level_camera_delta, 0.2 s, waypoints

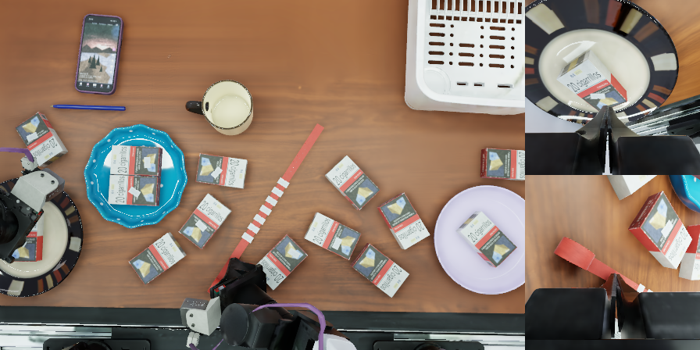R -76 825 -106, -64 67 38, -1 -50 86, 0. L -447 766 -55, 0 100 4, 83 2 -56, 0. Camera 844, -2 100 8, 100 2 0

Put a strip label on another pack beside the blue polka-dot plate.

R500500500499500499501 L570479526507497503500
